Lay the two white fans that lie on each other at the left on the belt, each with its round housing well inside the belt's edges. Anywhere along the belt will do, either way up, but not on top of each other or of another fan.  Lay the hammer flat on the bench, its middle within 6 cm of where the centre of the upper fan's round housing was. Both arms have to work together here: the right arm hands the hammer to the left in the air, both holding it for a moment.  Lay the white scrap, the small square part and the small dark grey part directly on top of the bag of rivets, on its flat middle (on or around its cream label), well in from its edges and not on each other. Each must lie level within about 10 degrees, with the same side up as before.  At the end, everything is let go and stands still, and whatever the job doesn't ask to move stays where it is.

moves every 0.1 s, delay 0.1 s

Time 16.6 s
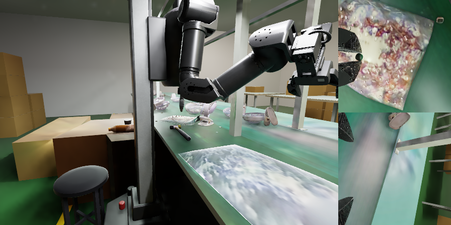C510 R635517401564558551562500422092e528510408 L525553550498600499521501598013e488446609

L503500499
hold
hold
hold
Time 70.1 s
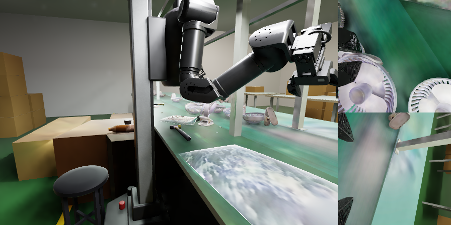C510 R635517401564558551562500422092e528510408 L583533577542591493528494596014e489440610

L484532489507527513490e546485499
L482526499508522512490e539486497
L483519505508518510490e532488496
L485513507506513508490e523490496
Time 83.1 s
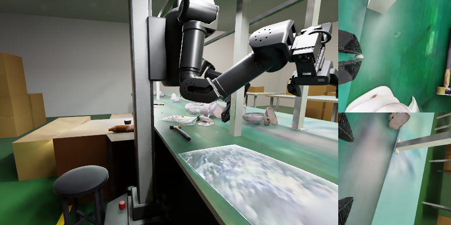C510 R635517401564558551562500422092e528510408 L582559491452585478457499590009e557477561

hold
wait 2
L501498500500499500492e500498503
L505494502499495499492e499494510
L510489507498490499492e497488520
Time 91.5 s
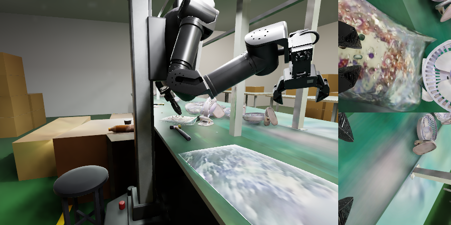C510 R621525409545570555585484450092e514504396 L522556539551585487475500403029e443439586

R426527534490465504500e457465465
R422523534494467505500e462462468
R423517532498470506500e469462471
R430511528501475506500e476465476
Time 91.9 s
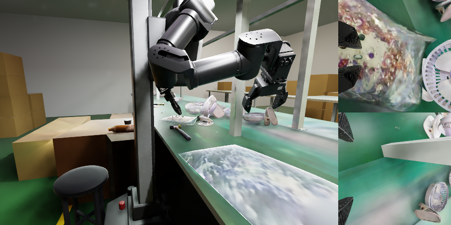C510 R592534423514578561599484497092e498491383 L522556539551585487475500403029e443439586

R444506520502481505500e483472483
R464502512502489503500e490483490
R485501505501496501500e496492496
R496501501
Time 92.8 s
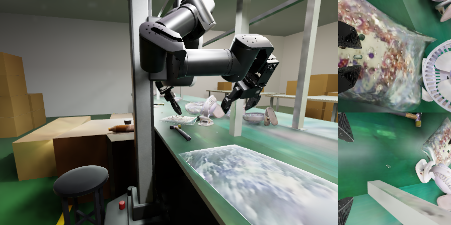C510 R572536431495577564597489520092e491481377 L522556539551585487475500403029e443439586

R467528512506497505500e488493504
R448538518509496507500e482490506
R432539523512496509500e479487507
R420534527513497510500e478484508
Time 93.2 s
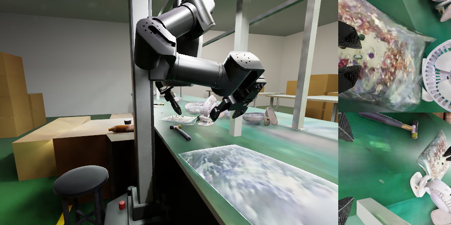C510 R558547437488569571597492525092e486478378 L522556539551585487475500403029e443439586

R416525528514498510500e478483508
R421514527513499510500e481485508
R436506521510500509500e485487506
R459501513506501505500e490491504
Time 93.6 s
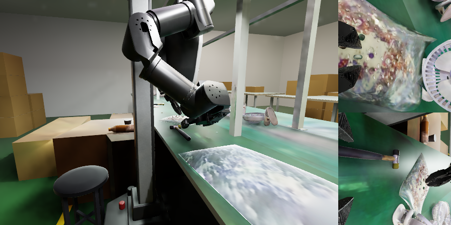C510 R527556448478553582596498527092e479472381 L522556539551585487475500403029e443439586

R482500505502501502500e496496502
R495500501
hold
hold
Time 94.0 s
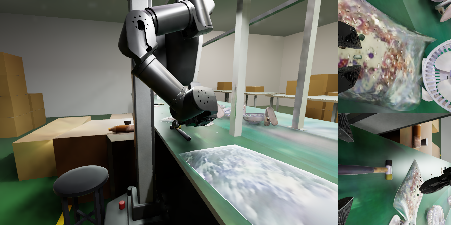C510 R520556450478549584597500526092e476470382 L522556539551585487475500403029e443439586

hold
R499505504500500500460
R498510508500500500460
R498511510501501500464
R499511510501501500481e506506498
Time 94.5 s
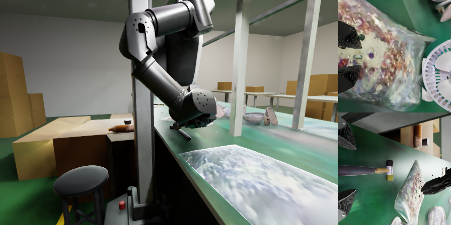C510 R519558452478549584597500526063e477472382 L522556539551585487475500403029e443439586

R499507506500500500495e507502493
R499508503
R499512504
R500514504
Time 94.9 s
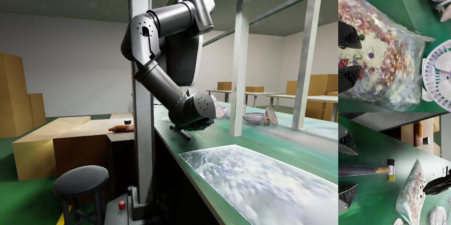C510 R518562454478549584597500526052e479474382 L522556539551585487475500403029e443439586

R500511504
R501506502500500500460
R501502501500500500460e504501496
R501501501500500500460e504499495
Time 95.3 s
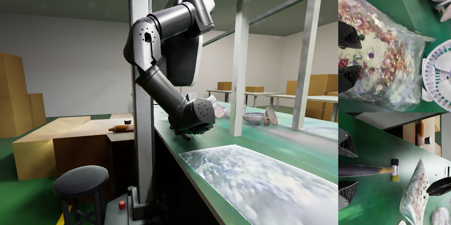C510 R518566455478549584597500525033e480476383 L522556539551585487475500403029e443439586

R500500500500500500476
R500500500500500500479
R500500500500500500479
R500500500500500500479
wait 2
R500494500
R500488500
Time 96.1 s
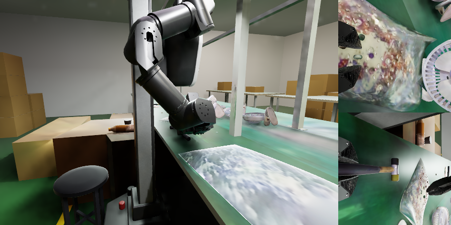C510 R518565456478549584597500525021e480476382 L522556539551585487475500403029e443439586

R500484500
R500484500
R500489500
R499492505
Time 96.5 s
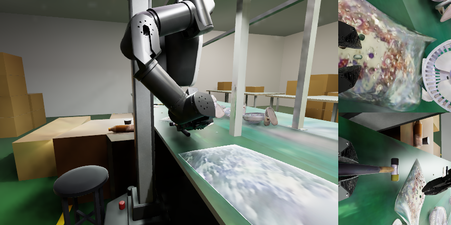C510 R518560456478549584597500525021e478472381 L522556539551585487475500403029e443439586

R497491509
R496489512e497493498
R495490512e498493496
R494490512
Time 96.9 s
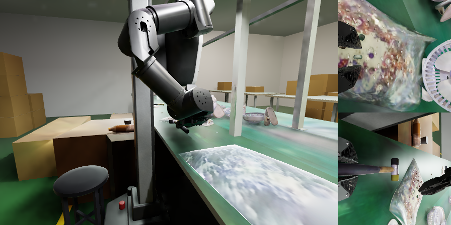C510 R517557459478549584597500525021e477470381 L522556539551585487475500403029e443439586

R494489512
R497492509
R499495506501499500490
R499497505e503499495
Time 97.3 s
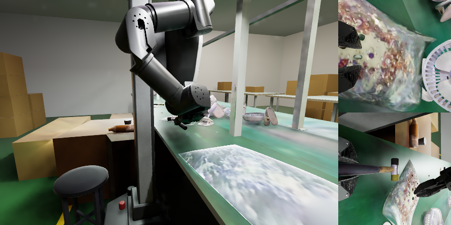C510 R515555462478549584597500526021e475467381 L522556539551585487475500403029e443439586

R499497505
R498497505
R498497505
R499496506
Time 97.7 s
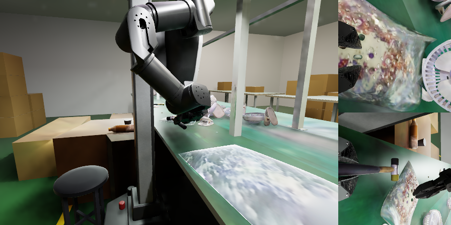C510 R514554464477549584596500527021e476467380 L522556539551585487475500403029e443439586

R499496505
R499496505
R499497505e502498496
R499497506e503498495
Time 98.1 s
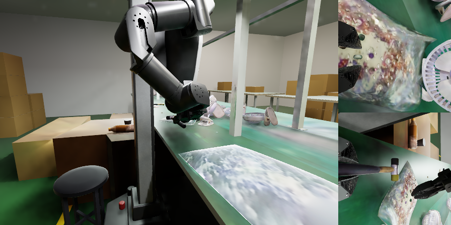C510 R514553465477549584596500526021e475467381 L522556539551585487475500403029e443439586

R498497505
R498497505
R500498503
R500498502
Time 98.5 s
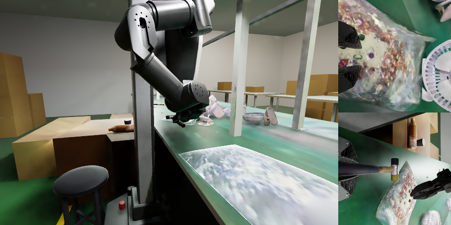C510 R513553467477549584596500527021e475466380 L522556539551585487475500403029e443439586

R501498501
R501498501
R501498501
R501498501
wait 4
Le500499500
L499500497498499501500e500499501
L497500494495497502500e501499501
L496499490494496503500e501499502
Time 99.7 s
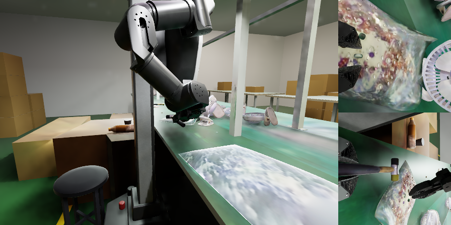C510 R513552467477549584596500527021e475466380 L522556538551585486477498403029e443439586

L495500488493495504500e502500502
L494499484490494505500e503500503
L494498482488493505500e503500503
L494497481488491506500e503500503
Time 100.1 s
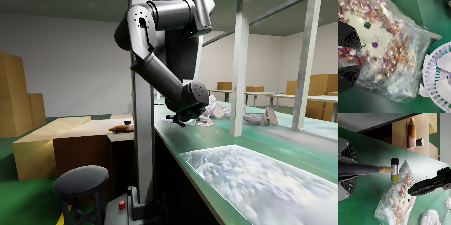C510 R513552467477549584596500527021e475466380 L519556533547586479486484402029e443439587

L493496480487490507500e504501504
L494495477486489507500e504501504
L494494477485488508500e504501504
L494493477484487510500e504501504
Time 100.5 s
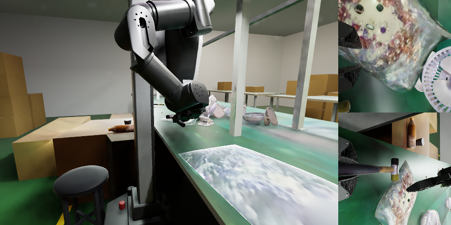C510 R513552467477549584596500526021e475466380 L517554525543585471501467406029e444439588

L495491478484487510500e505500505
L497490479484486510500e505500505
L496490479484485511500e505501505
L497490480484485512500e505501505
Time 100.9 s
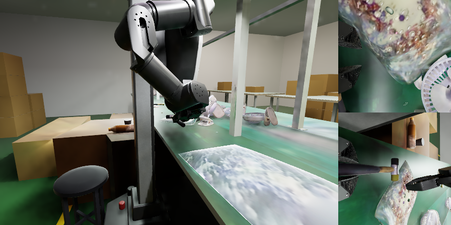C510 R513552467477549584596500526021e475466380 L515550515537583457531446422029e446439590

L496490481484484513500e505501505
L498490484485484513500e505501505
L496491484485484514500e505501505
L497492486485484514500e505501505
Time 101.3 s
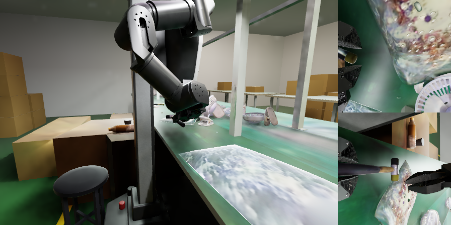C510 R513552467477549584596500526021e475466380 L514546508533578447559439447029e448439591

L496493487486484515500e505501505
L496494489488485516500e505501504
L495495489488485516500e505501504
L495495490488486515500e505501504
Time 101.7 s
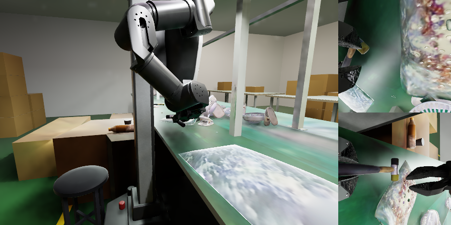C510 R513552467477549584596500526021e475466380 L513543503530574440582447476029e450440593

L494496492489487515500e505501504
L493498493491487515500e505501504
L493499494492488515500e505501504
L492497492491489515500e505501504
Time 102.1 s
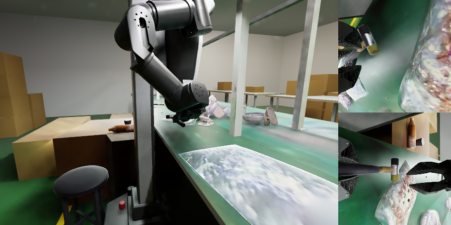C510 R513552467477549584596500526021e475466380 L511542500527571435594466501029e452440594

L492498493492490514500e504501503
L493498494494491512500e504501503
L493498494494493511500e504501503
L492498493494494510500e503501503
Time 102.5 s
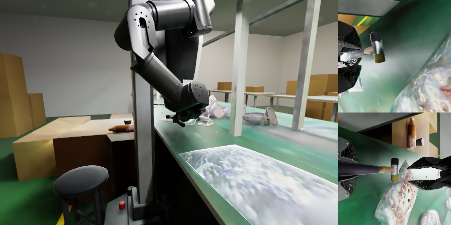C510 R513552467477549584596500526021e475466380 L508541498523569431597486518029e453440595

L493500496496495509500e503501502
L495500497497496507500e502501502
L496499497498498505500e502501501
L498499498499499503500e502500501
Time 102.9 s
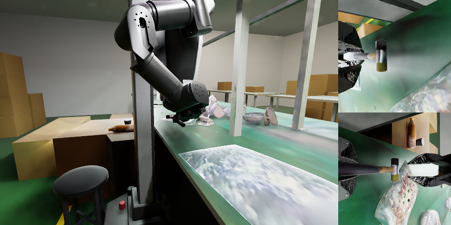C510 R513552467477549584596500526021e475466380 L506541496521567429597497526029e454440596

L499499498e501500501
hold
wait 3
L501504496500500500507
L503509492500500500507
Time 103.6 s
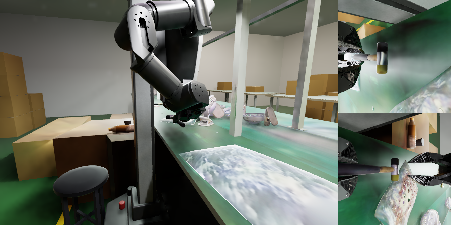C510 R513552467477549584596500526021e475466380 L505541495520567429596500527030e454441596

L502510490499500500506
L500508492e487515489
L500508493500501500509e477513481
L504508493500499500509
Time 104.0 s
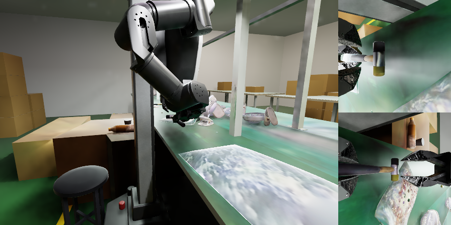C510 R513552467477549584596500526021e475466380 L506544492519567428597500526037e456448596

L504508493500499500506
L502508494
L502507494e486511485
L502507495e485510484
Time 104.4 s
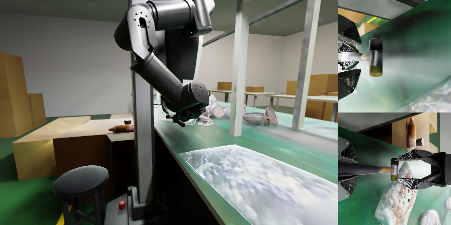C510 R513552467477549584596500526021e475466380 L507547489520567428597500526043e451453591

L503505495
L502505496
L501505497
L500504497
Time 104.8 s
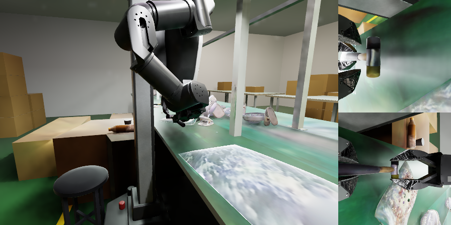C510 R513552467477549584596500526021e475466380 L508549488520567428596500527043e447456587

L500504497e493505491
L500504497e492505490
L502503497
L501502497
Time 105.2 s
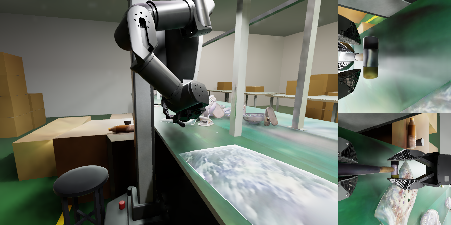C510 R513552467477549584596500526021e475466380 L508550487520567428596500527043e445458584

L501503498
L500504498
L500504497
L500503497
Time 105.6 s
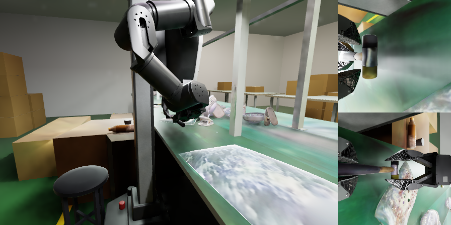C510 R513552467477549584596500526021e475466380 L508551486520567428596500527043e445460583

L500503497
L501503498
L500503497
L500503498
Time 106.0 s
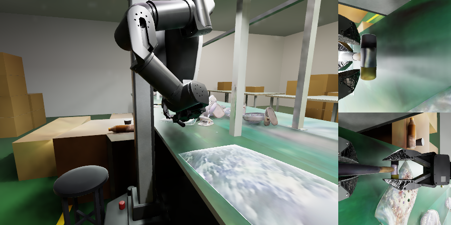C510 R513552467477549584596500526021e475466380 L509552484520567428596500527043e444461582

L500502499500500500460
L500501500500500500460
L500501500500500500466
L500501500500500500486
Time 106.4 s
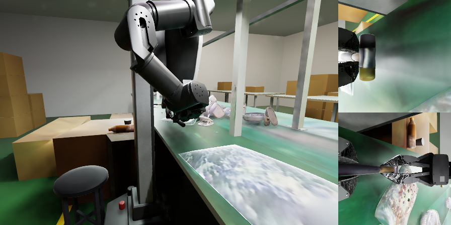C510 R513552467477549584596500526021e475466380 L509553484520567428596500527014e444462581

L500501500500500500487
L500500500500500500487
L500500500500500500487
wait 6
R500500500500500500524
R500500500500500500524
R500500500500500500521
R500501500500500500508
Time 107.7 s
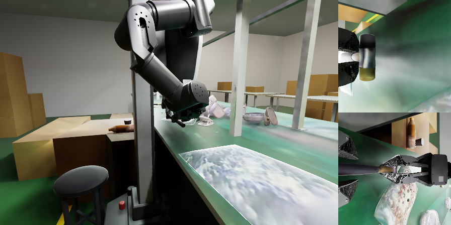C510 R513552467477548584596500527039e475466380 L509553484520567429596500527014e444462581

hold
hold
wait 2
R502497495500500500506
R503493491500500500506
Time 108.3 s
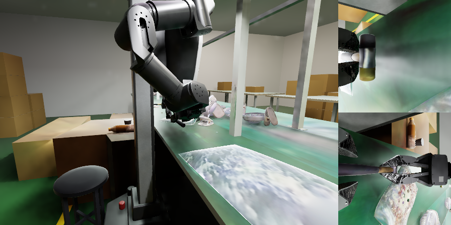C510 R513552467477548584596500527043e475466380 L509553484520567428596500527014e444462581

R503491488
R501494492
R501494492499500500507
R502492490500500500507
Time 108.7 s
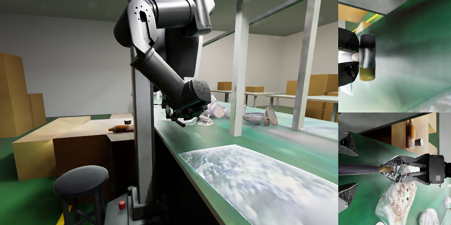C510 R514549464477548585596500526049e476463378 L509553484520567428596500527014e444462581

R502491488500500500505
R502491487
R502492490
R502493490499499500505
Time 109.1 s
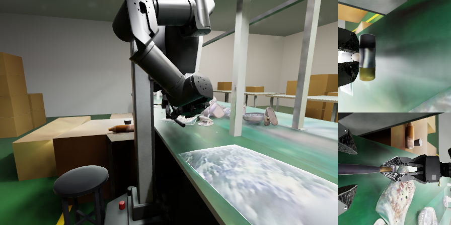C510 R515546459477548585597500526054e476460376 L509553484520567428596500527014e444462581

R502491489499499500505
R502492490
R501496494
R500499498
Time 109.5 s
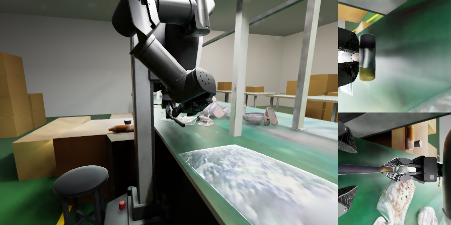C510 R516543456477549584596500527058e476457374 L509553484520567428596500527014e444462581

hold
hold
L500500501500501499490e502500502
L501501505501506496490e508500509
L502502511502512492490e517499519
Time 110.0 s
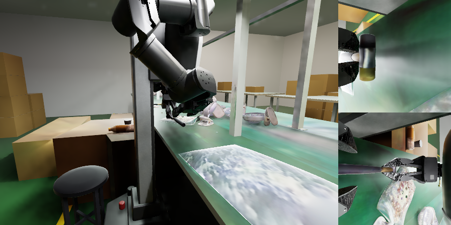C510 R516543456477549584596500527058e476457374 L509552484520566428597499525014e445462583

L504503518503517488490e527497528
L503503525504522486490e536493534
L503503532505527484490e544489537
L502503539506532483490e551483538
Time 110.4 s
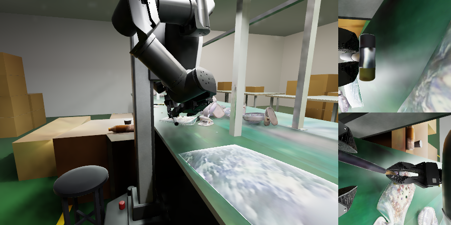C510 R516543456477549584596500527058e476457374 L509552491512566425598481499014e457459593

L501503547507535484490e557477536
L501502555508537485490e561469532
L502500564509538486490e562462525
L502497572511538489490e561455518
